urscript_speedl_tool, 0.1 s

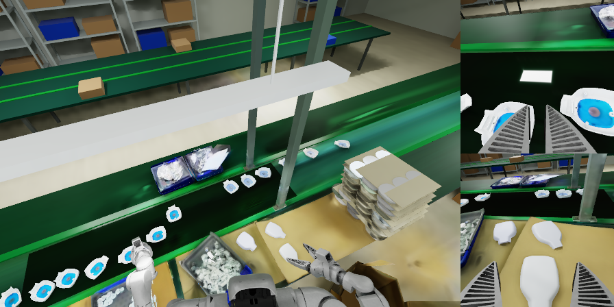R 322 1178 416, -54 57 62, 80 11 59, 119. L -546 1239 483, -49 66 56, 82 13 56, 24. Camera 1300, -1 72 70, 100 2 0

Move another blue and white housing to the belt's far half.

speedl(in_tool([0.000, 0.000, 0.000, 0.00, 0.00, 0.00]), a=5) # right
rq_move(0) # right
speedl(in_tool([-0.007, -0.019, 0.002, 0.22, -0.04, -0.26]), a=5) # left
rq_move(201) # left
